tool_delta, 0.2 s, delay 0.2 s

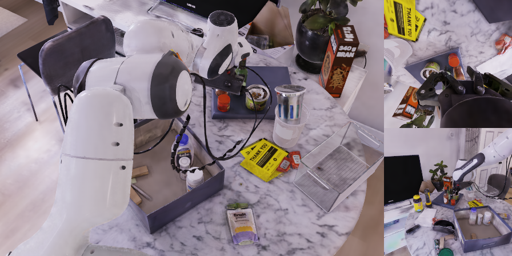R 104 896 932, 8 97 23, -92 -1 38, 65. Camera 1039, 0 76 65, 100 0 0

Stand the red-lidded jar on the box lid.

R528496439500500499499
